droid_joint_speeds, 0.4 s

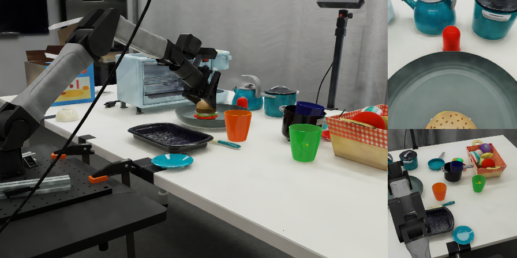R joints 8 141 118 -13 0 0, 642 86 63, 81 11 -58, 13 -99 0, 59. Camera -220 -892 328, 62 74 -26, 77 -64 0

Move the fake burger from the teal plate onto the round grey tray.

[0.00, 0.00, 0.00, 0.00, 0.00, 0.00, 0.75]
